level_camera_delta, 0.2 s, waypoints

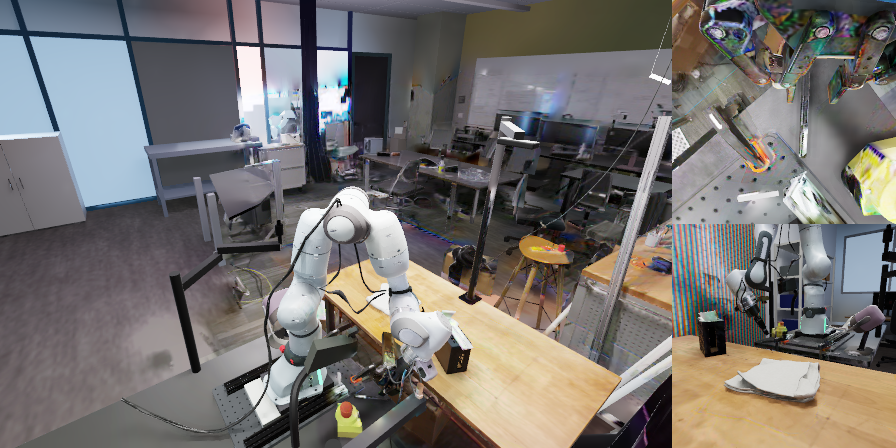R 157 964 812, -49 87 5, -9 0 -100, 40. Camera 1000, 0 40 92, 100 0 0

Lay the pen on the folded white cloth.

R497500500500500500501
